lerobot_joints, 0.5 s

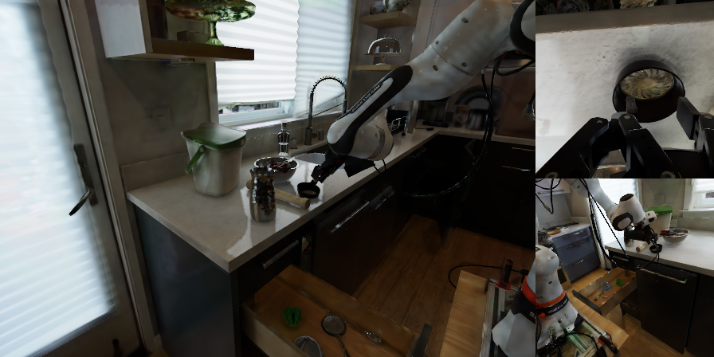R joints 8 9 -17 -133 31 174 -32, 627 -133 71, 52 -6 -85, 11 99 -1, 44. Camera 170 666 428, 62 -70 -36, -75 -66 1
{"j1.pos": 7.6, "j2.pos": 9.4, "j3.pos": -16.7, "j4.pos": -133.0, "j5.pos": 30.6, "j6.pos": 173.7, "j7.pos": -31.7, "grip.pos": 49}

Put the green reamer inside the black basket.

{"j1.pos": 16.9, "j2.pos": -5.3, "j3.pos": -25.0, "j4.pos": -144.1, "j5.pos": -21.0, "j6.pos": 168.8, "j7.pos": 26.4, "grip.pos": 60}
